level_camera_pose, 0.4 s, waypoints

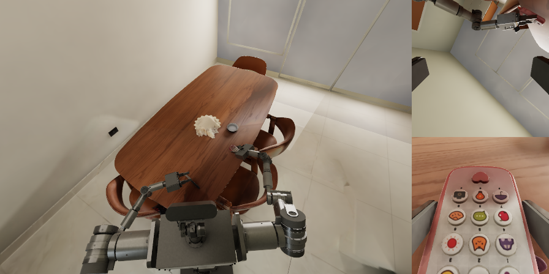R 225 1258 854, -59 56 58, 71 0 71, 67. L -149 1087 519, 95 0 32, -28 50 82, 80. Camera 1295, -2 78 62, 100 3 0
R556814463441556558571500571067 L463772380595500532472550582080

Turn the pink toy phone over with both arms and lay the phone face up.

R557815464441556558571500571061
